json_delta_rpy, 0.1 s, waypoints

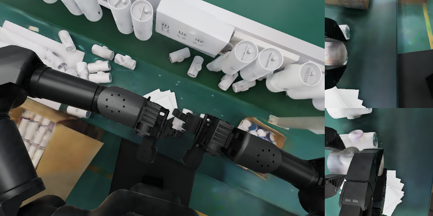R 306 -41 93, 22 28 -93, 13 94 31, 43. L 229 -29 97, -6 -46 -89, 12 88 -46, 44. Camera 264 29 764, 7 2 -100, 23 -97 0

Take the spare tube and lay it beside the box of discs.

{"right": {"rotation": {"roll": -0.1, "pitch": 0.4, "yaw": 0.1}, "grip": 0.00}, "left": {"position": {"x": 0.1, "y": 0.4, "z": 0.5}, "rotation": {"roll": 0.1, "pitch": 0.0, "yaw": 0.1}, "grip": 0.34}}
